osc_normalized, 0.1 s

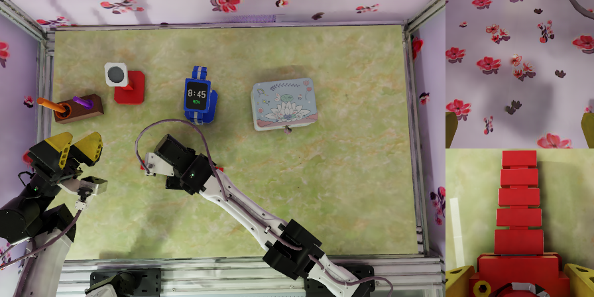R 329 169 19, 2 45 -89, 99 -11 -3, 66. L 387 297 303, 73 -66 17, 15 -9 -98, 92. Camera 307 20 862, 9 0 -100, -2 -100 0

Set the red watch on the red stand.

[-0.001, -0.002, -0.002, 0.000, 0.000, 0.000, -0.11, 0.000, 0.000, 0.000, 0.000, 0.000, 0.000, -0.99]
